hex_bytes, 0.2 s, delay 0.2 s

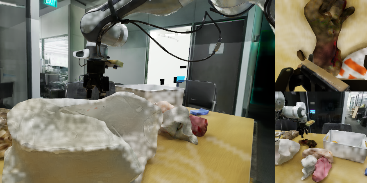R -174 133 681, -1 100 -1, 75 0 -67, 89. Camera 254, 1 12 99, 100 -6 0

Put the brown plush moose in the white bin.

7FC8027FD800800800000
